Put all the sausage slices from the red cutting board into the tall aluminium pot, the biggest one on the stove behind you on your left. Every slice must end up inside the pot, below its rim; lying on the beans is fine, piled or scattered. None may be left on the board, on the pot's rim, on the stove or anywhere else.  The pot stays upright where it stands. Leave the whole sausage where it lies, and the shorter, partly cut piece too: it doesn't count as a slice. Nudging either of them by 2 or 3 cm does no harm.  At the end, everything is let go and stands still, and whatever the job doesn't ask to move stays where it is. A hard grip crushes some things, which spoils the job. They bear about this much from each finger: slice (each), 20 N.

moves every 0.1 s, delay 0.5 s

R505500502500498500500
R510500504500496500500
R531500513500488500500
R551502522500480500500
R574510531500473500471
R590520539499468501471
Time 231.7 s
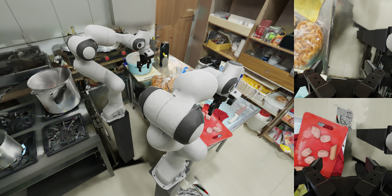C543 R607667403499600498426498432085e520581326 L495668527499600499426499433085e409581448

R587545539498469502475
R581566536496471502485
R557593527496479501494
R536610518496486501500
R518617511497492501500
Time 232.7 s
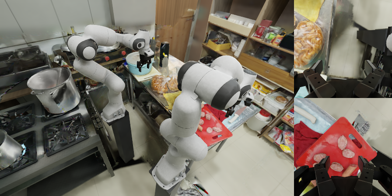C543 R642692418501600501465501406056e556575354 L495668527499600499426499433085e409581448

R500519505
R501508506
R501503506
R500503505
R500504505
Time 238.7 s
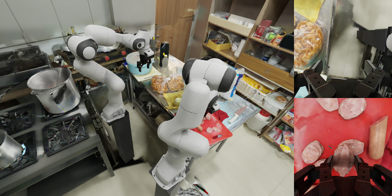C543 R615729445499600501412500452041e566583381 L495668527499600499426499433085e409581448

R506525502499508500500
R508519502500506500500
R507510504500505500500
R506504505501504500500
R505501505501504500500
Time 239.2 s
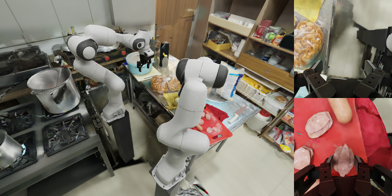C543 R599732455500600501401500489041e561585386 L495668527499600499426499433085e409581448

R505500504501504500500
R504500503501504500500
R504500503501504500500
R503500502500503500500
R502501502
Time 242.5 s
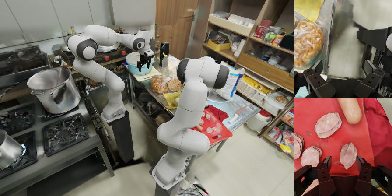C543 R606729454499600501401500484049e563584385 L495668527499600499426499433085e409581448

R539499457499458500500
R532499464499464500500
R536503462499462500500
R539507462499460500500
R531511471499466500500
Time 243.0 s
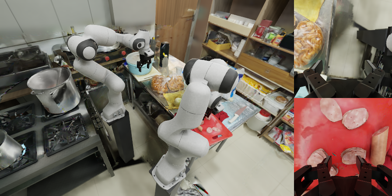C543 R623727439500600501416500445049e568583379 L495668527499600499426499433085e409581448

R524515481499475500500
R513515493499484499500
R506513502499489499500
R503510506500493499500
R503507506500494499500
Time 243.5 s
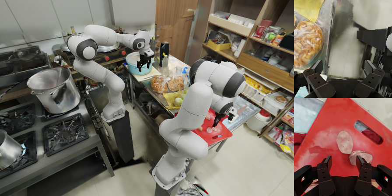C543 R638728424499600501448500415049e573583375 L495668527499600499426499433085e409581448

R505505504500495498500
R505504503500496498500
R505504502500496498500
R504504501500496499500
R503504501
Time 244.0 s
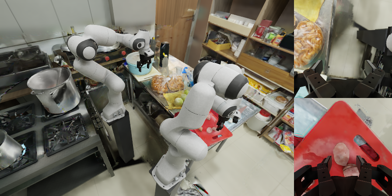C543 R641731420498600500460499408049e576584375 L495668527499600499426499433085e409581448

R502502500
hold
hold
hold
hold
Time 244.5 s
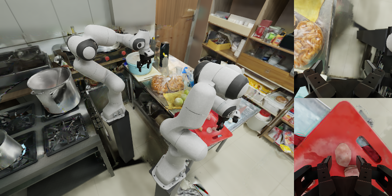C543 R642731420499600500463500407049e577585375 L495668527499600499426499433085e409581448

R499500500
R499502500
R499507500
R499512500
R499517500
R499520500
R499517500
R500512500
R501507501
R501503502
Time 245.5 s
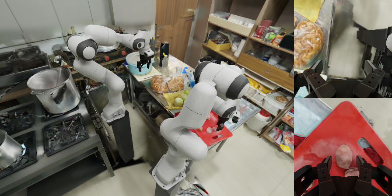C543 R642733421500600500464500407049e579586376 L495668527499600499426499433085e409581448

R501501502
hold
R501501501
R501502501
R501502501
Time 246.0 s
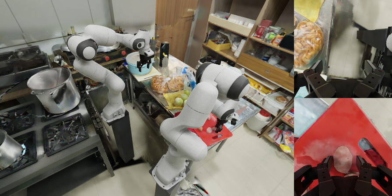C543 R642738420500600499464499407049e581588379 L495668527499600499426499433085e409581448

R500502501
R500501502
hold
hold
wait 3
R499500499500501500489
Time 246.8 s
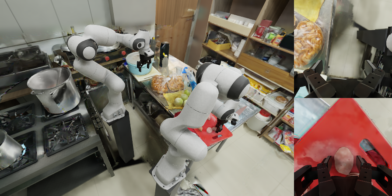C543 R642739421500600500464499407049e582589379 L495668527499600499426499433085e409581448

R499500499500501500489
R499500499500500500492
R498501499
R498501499
R498501499
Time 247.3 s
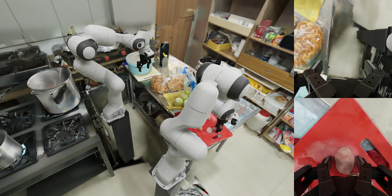C543 R642739421499600500464500407047e582589379 L495668527499600499426499433085e409581448

R498501499
R498501499
R498501499
R498501499
R498496499
R498492499
R498479500500501500500
R497466500
R488460508500508500500
R479458514500515500500
R459467528499530500500
R442477539499542500500
R431485546499550500500
R443489536498541500500
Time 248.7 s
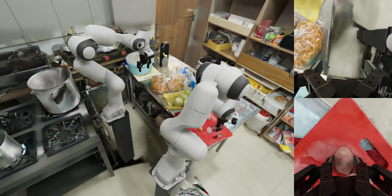C543 R643736422500600501463500407038e580588378 L495668527499600499426499433085e409581448

R445490536498543499500
R463490524499535499500
R461489528499540499500
R455489534499545499500
R458492532499541499500
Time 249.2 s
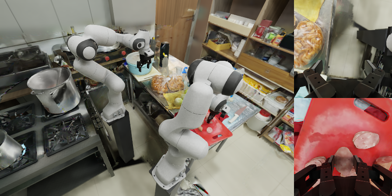C543 R626729436499600501430500428038e571584379 L495668527499600499426499433085e409581448

R465495529499533499500
R482502518499522498500
R497509510499514498500
R507515505499509498500
R511519504500506498500
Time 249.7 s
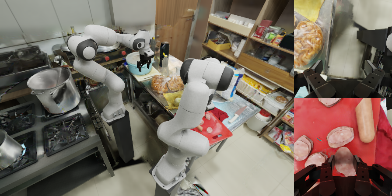C543 R607729450499600501405499470038e565583383 L495668527499600499426499433085e409581448

R510516504500504498500
R508511506500504499500
R507504507500503499500
R507499508501503499500
R507497507501503499500
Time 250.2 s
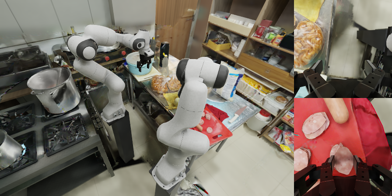C543 R598732455499600500400499490038e562584386 L495668527499600499426499433085e409581448

R506497506501503499500
R506497506501503499500
R506498505501503499500
R505499503
R503500501
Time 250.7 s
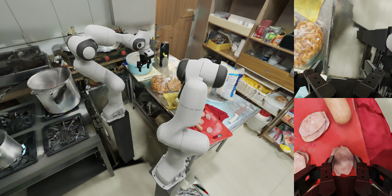C543 R599736454499600499400499491038e563587390 L495668527499600499426499433085e409581448

hold
hold
hold
hold
hold
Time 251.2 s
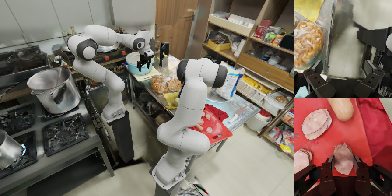C543 R600736456500600500400500493038e563587390 L495668527499600499426499433085e409581448

R499499500500500500508
R499499500500500500508
R499499500500500500505
hold
hold
hold
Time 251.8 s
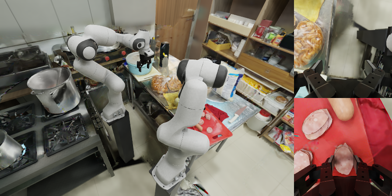C543 R601736456500600500400500494039e563587390 L495668527499600499426499433085e409581448

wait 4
R499496500
R500492500
R503481500
R506471500500501500500
R524470503499508500474
R542473505498514501474
R567482509498523501478
R586492513498529501487
R589504515498530502500
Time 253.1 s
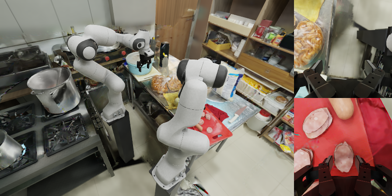C543 R601734457501600501400501494046e563587389 L495668527499600499426499433085e409581448

R586515517498529502500
R562522516498521502500
R540525514498514502500
R519521511498508503500
R507514507498504503500
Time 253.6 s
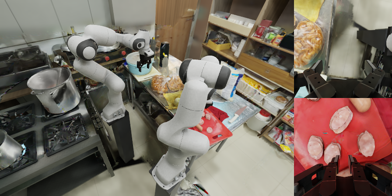C543 R620725460502600502402501518019e566587388 L495668527499600499426499433085e409581448

R503507504499502503500
R501503502499502503500
R500501501499501503500
hold
hold
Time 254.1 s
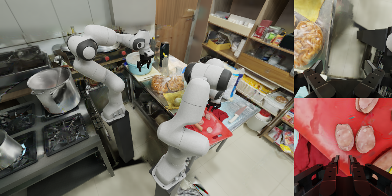C543 R640730464502600501408502540019e574595396 L495668527499600499426499433085e409581448

R502502500
R502502499
hold
hold
hold
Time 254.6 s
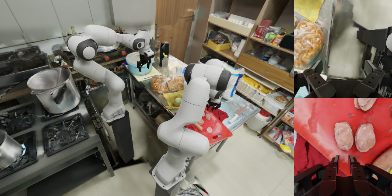C543 R640731464501600500409501541019e575597397 L495668527499600499426499433085e409581448

hold
hold
hold
R499501500
R499502500
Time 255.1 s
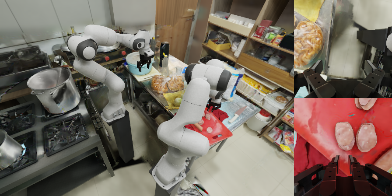C543 R640731464500600499409500542019e576597398 L495668527499600499426499433085e409581448

R499507500
R499512500
R499516500
R500519501
R502516502
R503512503
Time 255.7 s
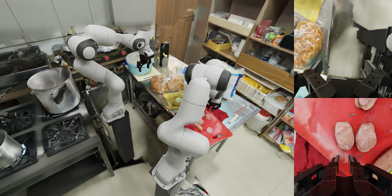C543 R640732464500600499409500541019e576597398 L495668527499600499426499433085e409581448

R504507503
R504504504502500498500
R504502503502500498500
R504502503502500498500
R504502503502500498500
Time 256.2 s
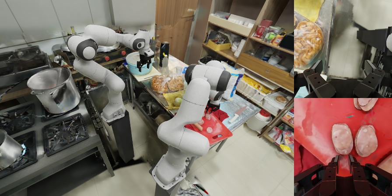C543 R639736464498600498409499541019e576599400 L495668527499600499426499433085e409581448

R504502503
R503502502
R501502500
R500501500
hold
hold
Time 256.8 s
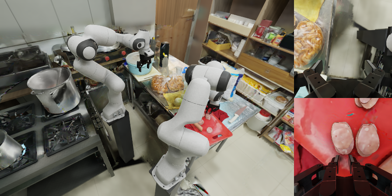C543 R639737464499600499409499541019e577600400 L495668527499600499426499433085e409581448

hold
hold
hold
hold
hold
